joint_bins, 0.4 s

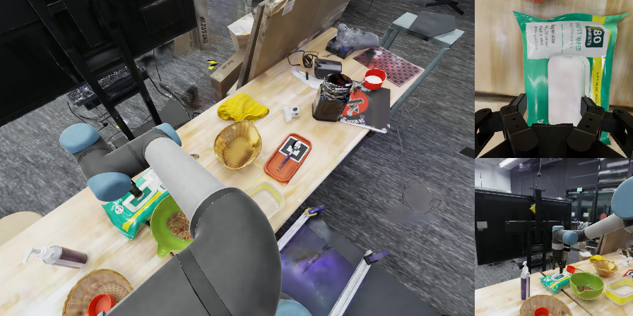R joints -196 -69 95 -116 -90 79, 616 -42 76, -1 0 -100, -100 10 1, 66. Camera 146 2 771, 29 -42 -86, -83 -56 0

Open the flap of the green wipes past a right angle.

129 136 114 134 128 129 199
